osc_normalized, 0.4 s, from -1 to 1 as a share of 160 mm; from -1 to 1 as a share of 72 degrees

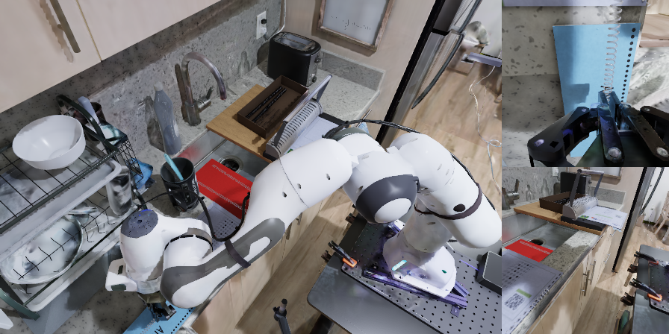R 480 617 218, -7 23 -97, -100 3 8, 9. Camera 157 654 1074, 38 -52 -77, -81 -59 0

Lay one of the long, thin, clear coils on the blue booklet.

[-0.007, 0.022, -0.144, 0.003, 0.000, 0.003, 0.95]
